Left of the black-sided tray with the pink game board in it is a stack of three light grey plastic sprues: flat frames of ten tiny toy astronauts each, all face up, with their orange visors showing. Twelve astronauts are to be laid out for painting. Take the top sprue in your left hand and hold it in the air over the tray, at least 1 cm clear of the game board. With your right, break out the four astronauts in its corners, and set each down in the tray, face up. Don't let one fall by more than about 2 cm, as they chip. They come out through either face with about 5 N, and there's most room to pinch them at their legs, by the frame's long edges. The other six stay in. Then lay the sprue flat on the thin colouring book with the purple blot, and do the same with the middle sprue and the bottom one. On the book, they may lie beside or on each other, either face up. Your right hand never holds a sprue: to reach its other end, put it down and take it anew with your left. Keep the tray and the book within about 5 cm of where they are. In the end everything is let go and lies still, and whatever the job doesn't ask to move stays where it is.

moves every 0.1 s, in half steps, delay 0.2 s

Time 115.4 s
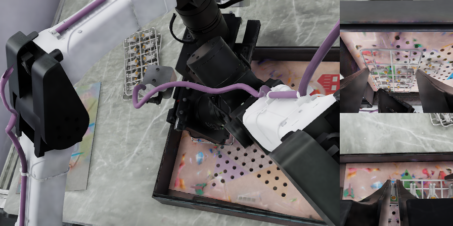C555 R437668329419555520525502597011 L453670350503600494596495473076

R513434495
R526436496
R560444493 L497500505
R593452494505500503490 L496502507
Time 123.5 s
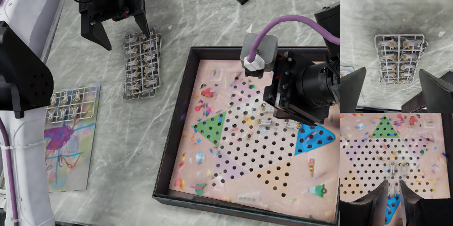C555 R474662330418552524527498596020 L404670389504600503599496510087

R500504500 L512528497
L509528496
L509528496
L509526496494502499500
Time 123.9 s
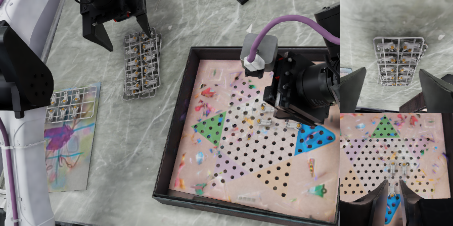C555 R474662330418552524527498596020 L404671389504600504599495512087

L509522496
L508516498
L506500501
L505488505
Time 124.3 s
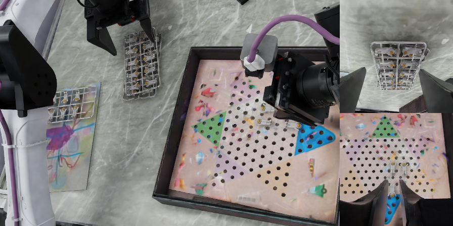C555 R474662330418552524527498596020 L405675388504600499599496511087

L501486506
L499486506
L499488504
L498492500
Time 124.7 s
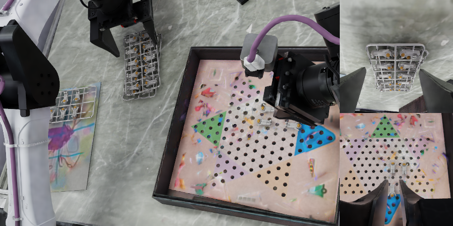C555 R474662330418552524527498596020 L405675389504600500599496511087

L498492499
L498492499
L498494499
L498494499
L503496495499502502500
L506500492497502505500
L506506492495502505500
L507516494495502503500
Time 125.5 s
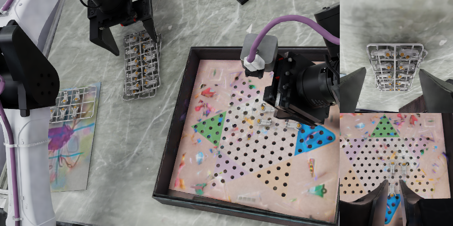C555 R474662330418552524527498596020 L405674389504600500599496511087

L503526495495502503500
L498536492493500504500
L496536493493500504500
L496536493493500504500
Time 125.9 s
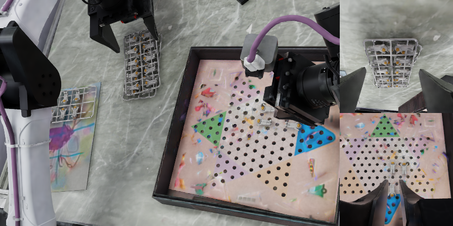C555 R474662330418552524527498596020 L407673389504600501599496510087

L496536493493500504500
L496536493493500504500
L496536493493500504500
L496534493493500504500
L497528495495500503500
L498514499
hold
L501494504
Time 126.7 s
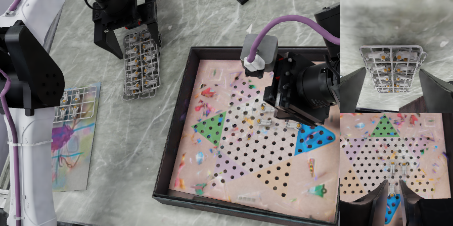C555 R474662330418552524527498596020 L406678387503600497599497510087

L500494502
L500494502
L502494501
L502494501
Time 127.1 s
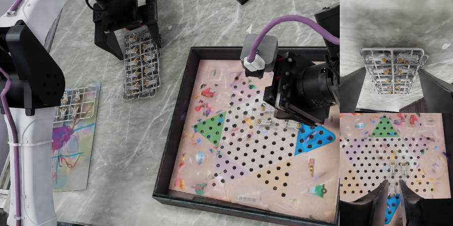C555 R474662330418552524527498596020 L406678388503600497600498510087

L502494501
L500494502
L500494502
L500494502
L500494502500500500460
L500494502500500500460
L500496500500500500460
L499502496498500500460
L498506492496500501460
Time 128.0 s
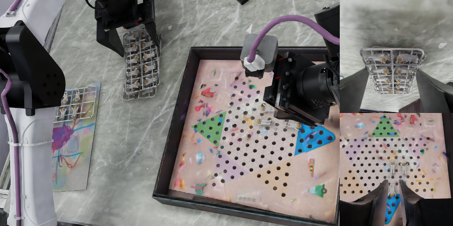C555 R474662330418552524527498596020 L406676389503600499599497510076

L499496494498500500490
L499488496
L501464496502500500490
L503440497506500499490
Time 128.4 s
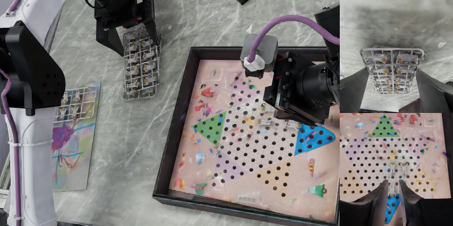C555 R474662330418552524527498596020 L406676388503600498599497510076

L528418481508506498490
L551394463507510496490
L590390431507520494490
L621386406506526492490
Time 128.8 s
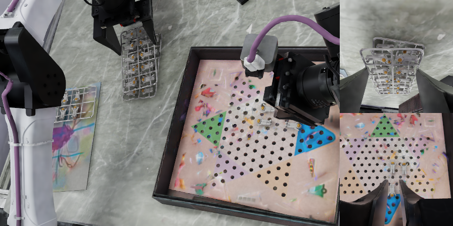C555 R474662330418552524527498596020 L410671384502600497600498507076

L637410388506528492490
L644440380504528491490
L638480382502526491490
L635504395503524489490
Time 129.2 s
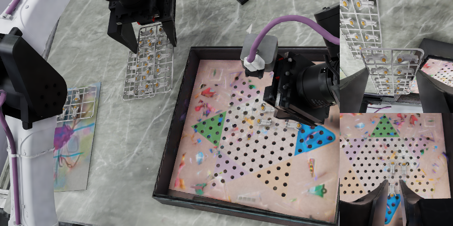C555 R474662330418552524527498596020 L431660366502600496599498489076

R479496489500498502500 L616518420505518486490
R456494480 L601518440506514484490
R428490466499496502500 L569514469508506484490
R404488454496494501500 L543512490509502485490
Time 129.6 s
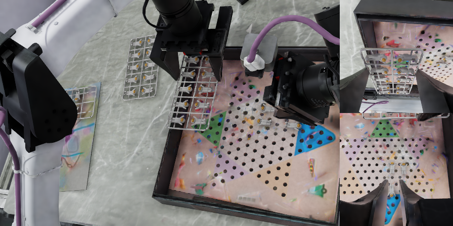C555 R471662329418552524526497596020 L448666350501600493597497475076

R405488466 L522510505507498488490
R414490484497502503500 L515506511505498488490
R434496506497506503500 L515500509506498490490
R443502520499508502500 L510502506502498493490
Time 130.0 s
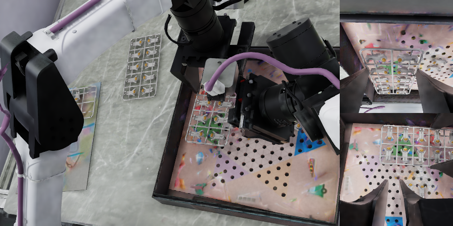C555 R457662323417552518520498598020 L451670349503600494597496475076

R463502524499508502500 L507502502501498494490
R478498520500508502500 L506502501
R487492515500506502500 L506502501
R491490515 L504502501
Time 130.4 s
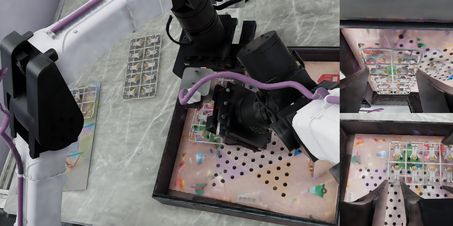C555 R452665324417554518521500598020 L451670350503600495597496475076

R490490511 L504500501
R490488511
R490486511
R490486511 L502498501
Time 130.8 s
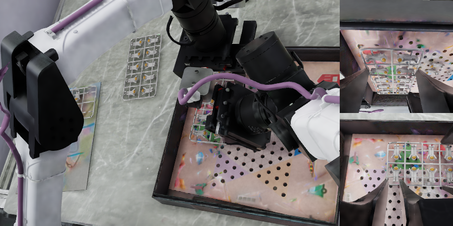C555 R452666324418554519522500598020 L452671350504600495597495475076

R490486509 L500496502
R492488508 L500494502
R495492503 L501490504
R498496500 L501490504
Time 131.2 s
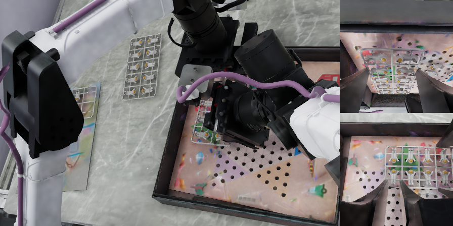C555 R451665325418553520523500597020 L452672349504600494597494476076

L501490504
L500490502
L500490502
L500490502
